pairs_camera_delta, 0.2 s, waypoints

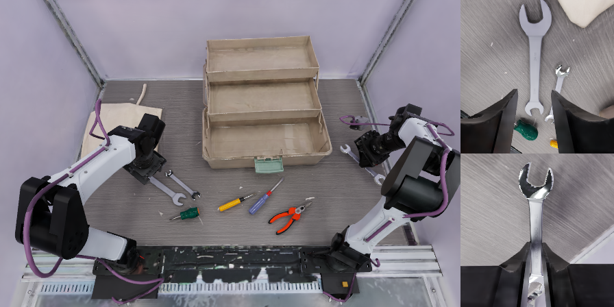R 454 28 902, -22 23 95, 81 -50 31, 15. L -255 67 860, -29 28 92, 57 -71 40, 47. Camera 864, -1 -49 -87

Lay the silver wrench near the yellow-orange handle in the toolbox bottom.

R: position x=-27 y=-49 z=-72 rotation rx=+10.8 ry=+11.5 rz=+11.0 grip=-15 | L: rotation rx=+0.1 ry=+0.0 rz=+0.0 grip=-1
